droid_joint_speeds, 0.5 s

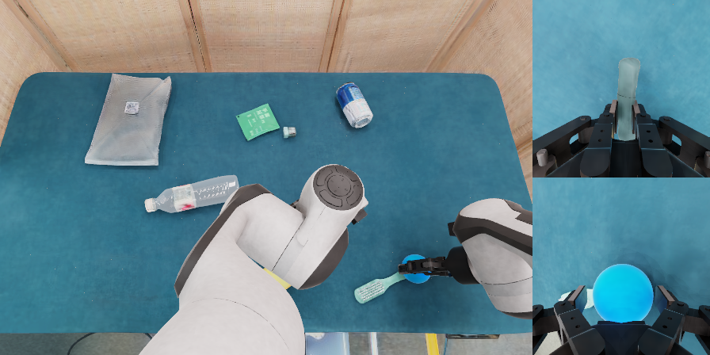R joints -14 11 -10 -149 41 140 -108, 361 -343 35, -3 44 -90, 6 -89 -44, 76. L joints -67 19 26 -130 -14 146 -22, 417 -89 83, 1 1 -100, -79 -61 -1, 14. Camera 254 -3 847, 35 2 -93, 7 -100 1

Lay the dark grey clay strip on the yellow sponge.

[-0.01, -0.08, -0.04, 0.00, -0.09, -0.07, 0.06, 0.10, -0.01, -0.05, -0.06, -0.34, -0.02, 0.30, -0.03, 1.00]
